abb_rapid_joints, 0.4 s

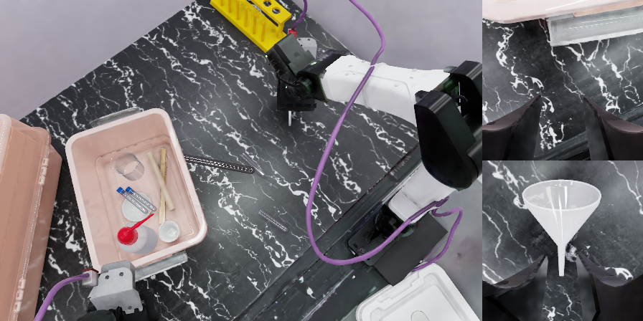R joints -1 101 61 -30 16 38, 354 -339 35, 32 -30 -90, -66 -75 1, 32. L joints -30 57 45 -44 0 -1, 206 188 133, 49 -27 -83, -49 -87 0, 45. Camera 152 6 776, 23 -20 -95, -66 -76 1
T_ROB_R: MoveAbsJ [-1.3,101.1,60.9,-29.7,16.4,37.6], vmax, fine, tool0;
T_ROB_R: g_MoveTo 31.5;
T_ROB_L: MoveAbsJ [-29.5,57.0,45.2,-44.1,-0.1,-0.5], vmax, fine, tool0;
T_ROB_L: g_MoveTo 45.4;

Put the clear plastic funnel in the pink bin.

T_ROB_R: MoveAbsJ [-1.4,102.8,59.9,-28.0,16.1,38.7], vmax, fine, tool0;
T_ROB_R: g_MoveTo 30.5;
T_ROB_L: g_MoveTo 45.8;
